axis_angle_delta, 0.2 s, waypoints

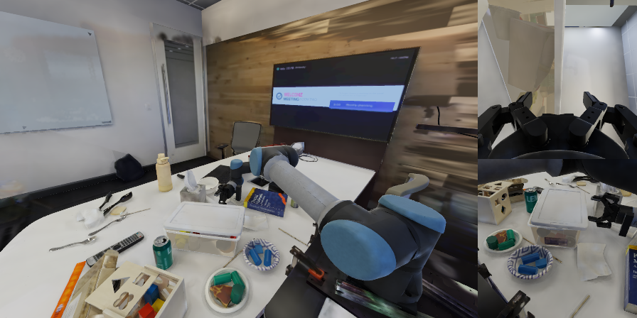R 674 18 113, -31 95 1, 1 -1 100, 85. Camera 75 534 645, 62 -71 -34, -74 -67 3

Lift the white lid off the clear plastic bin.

position: 0.1 0.6 0.4; rotation: -0.67 -0.30 -0.67 0.5
